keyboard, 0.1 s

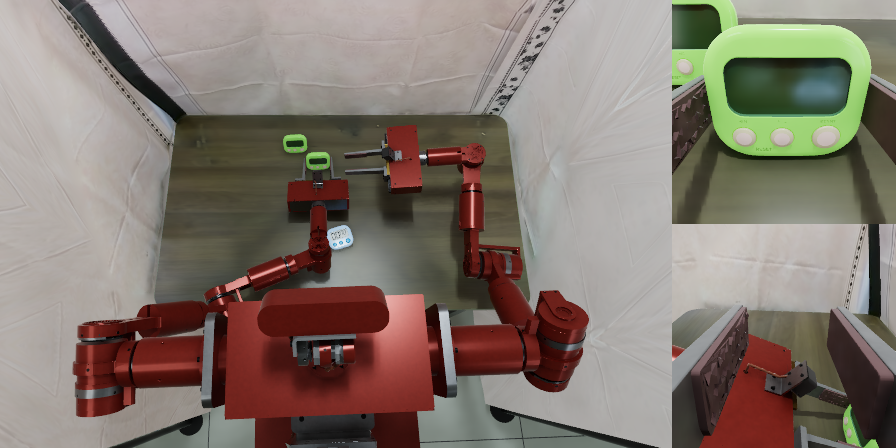R 27 1001 476, -99 10 -3, -3 0 100, 37. L -61 1170 559, -4 38 92, 100 0 4, 69. Camera 1202, -1 95 30, 100 1 0

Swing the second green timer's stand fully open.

L> x12
